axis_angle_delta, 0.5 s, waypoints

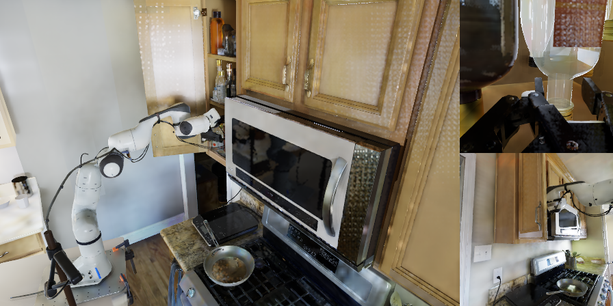R 814 132 744, 84 54 -10, -54 84 -2, 46. Camera 268 -1373 1243, 31 86 -41, 94 -35 -1

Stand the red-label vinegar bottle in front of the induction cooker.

position: 0.5 -0.1 -0.2; rotation: 0.22 0.66 -0.72 1.5; gripper: 4.1
